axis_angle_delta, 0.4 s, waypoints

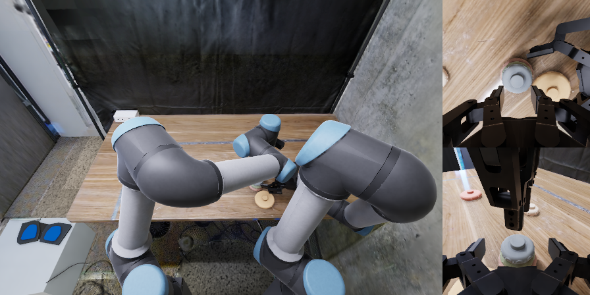R 450 -180 90, 45 79 -41, 87 -50 0, 85. L 470 -151 127, 0 1 -100, -72 -70 0, 37. Camera -121 44 930, 68 -2 -74, -3 -100 0

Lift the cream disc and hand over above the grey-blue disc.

right position: -0.2 -0.5 0.8; rotation: -0.64 -0.43 -0.63 0.2; gripper: 8.5
left position: 0.1 -0.1 0.9; rotation: -0.67 -0.47 0.57 0.2; gripper: 3.7
